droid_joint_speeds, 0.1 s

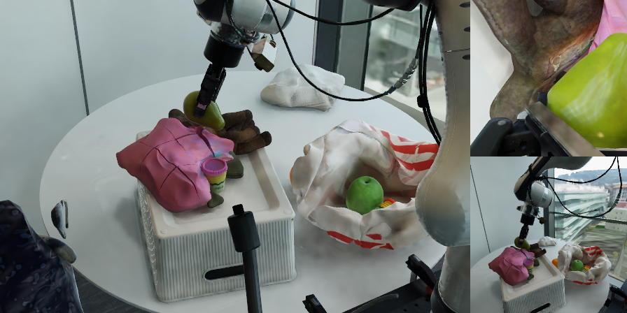R joints 0 27 8 -104 24 134 -65, 659 149 256, 4 36 -93, -82 54 17, 66. Camera -501 641 1017, 73 -36 -57, -44 -90 0

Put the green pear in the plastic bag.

[-0.12, -0.36, -0.07, -0.49, 0.13, 0.12, 0.00, 0.70]
